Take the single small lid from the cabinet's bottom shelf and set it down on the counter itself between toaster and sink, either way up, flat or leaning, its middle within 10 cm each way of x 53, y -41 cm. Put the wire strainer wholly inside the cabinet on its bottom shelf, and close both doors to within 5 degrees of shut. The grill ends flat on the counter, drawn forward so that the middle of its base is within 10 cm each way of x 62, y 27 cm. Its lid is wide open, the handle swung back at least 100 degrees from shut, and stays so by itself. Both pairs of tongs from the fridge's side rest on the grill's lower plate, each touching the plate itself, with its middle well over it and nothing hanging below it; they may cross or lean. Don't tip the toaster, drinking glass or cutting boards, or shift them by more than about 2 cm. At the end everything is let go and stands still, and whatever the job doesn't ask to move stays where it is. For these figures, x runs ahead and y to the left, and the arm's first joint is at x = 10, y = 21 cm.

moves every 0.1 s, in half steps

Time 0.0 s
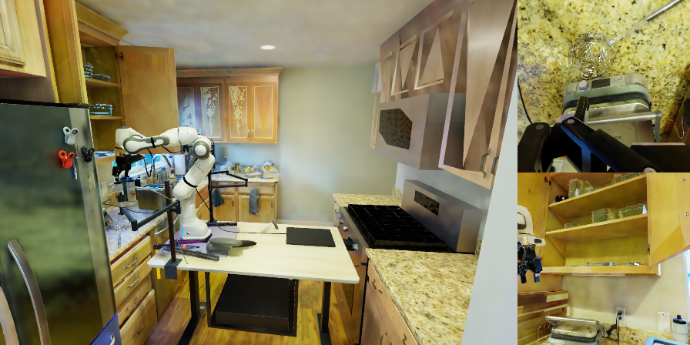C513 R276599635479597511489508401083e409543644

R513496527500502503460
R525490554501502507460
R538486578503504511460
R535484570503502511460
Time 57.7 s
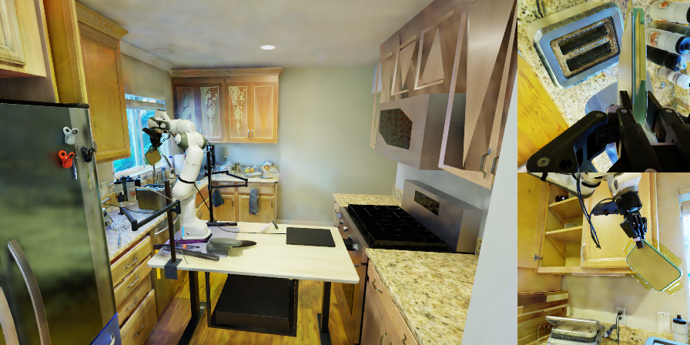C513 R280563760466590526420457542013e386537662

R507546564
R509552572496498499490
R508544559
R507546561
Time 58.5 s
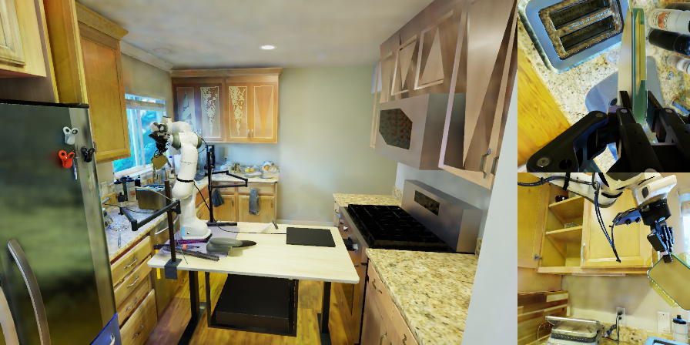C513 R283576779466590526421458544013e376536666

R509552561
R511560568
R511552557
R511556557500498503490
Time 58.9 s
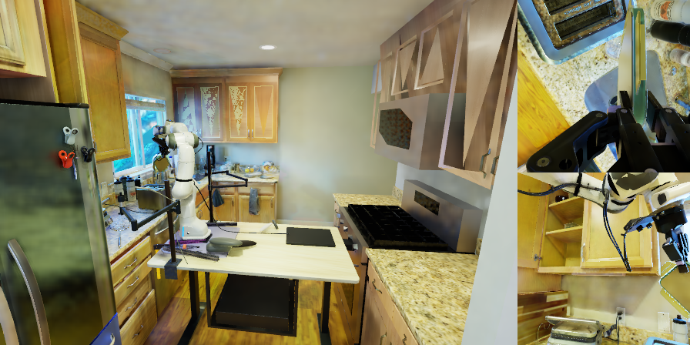C513 R285583788465590526421457544013e369537669

R509558558
R512566564501498504490
R514556551
R517562551501498504490
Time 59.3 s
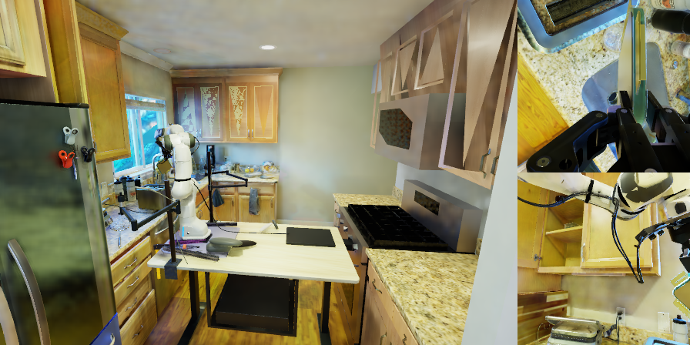C513 R286590796464589528423455544013e363538671

R515566550500498506490
R518574555501496507490
R518562544500496506490
R519568543501498507490
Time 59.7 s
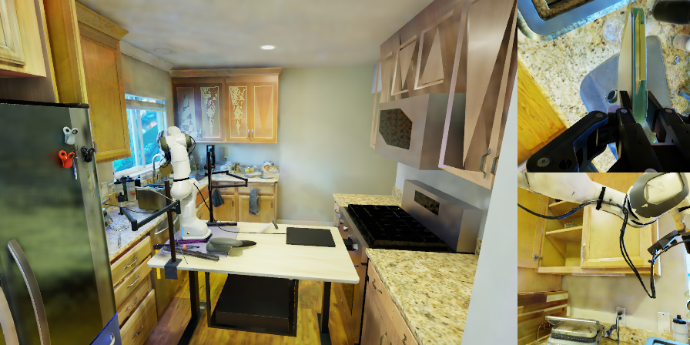C513 R288600805462588529424452544013e356541674

R518570544503498509490
R519578545503496511490
R517564534503496509490
R520570531503496509490
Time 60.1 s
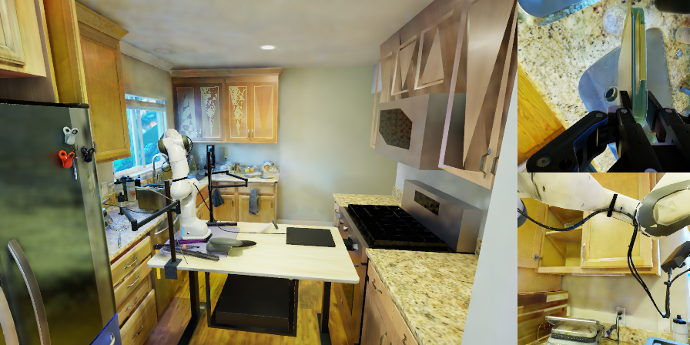C513 R291610812459586531426449543013e350543678

R517572528504496513490
R518580530504496516490
R517566523503496511490
R520568520504496513490
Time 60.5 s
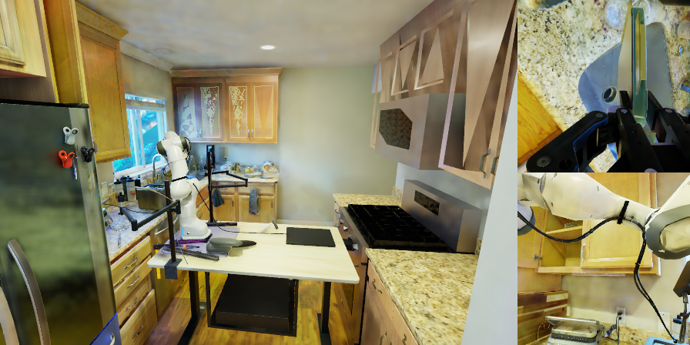C513 R294621818454583532428444542013e347546682

R518570519507496516490
R523580517507496518490
R521564510506496514490
R523568506506496514490
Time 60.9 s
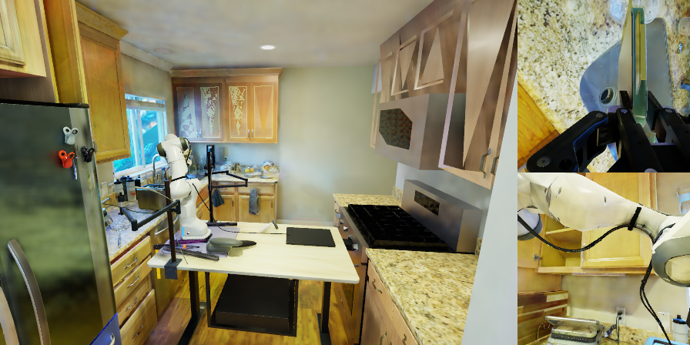C513 R298632821449579534432439540013e345549686

R520568503508496517490
R518574502508496520490
R518562499507498516490
R516556499507498513490
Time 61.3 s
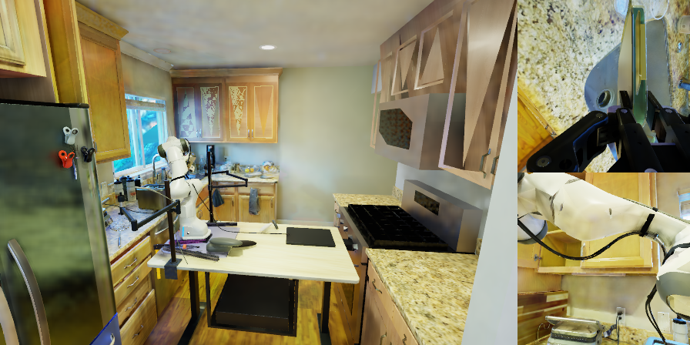C513 R301643823443574536437433538013e345552691

R509544497507498513490
R504536496506498511490
R504532496506498509490
R503524494506498509490
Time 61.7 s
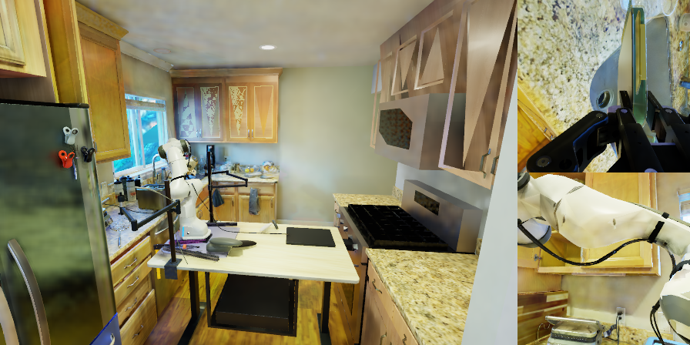C513 R303650824440571537440430537013e344554694

R500518494504498507490
R499514493504498507490
R499512493504496507490
R500512492504496507490
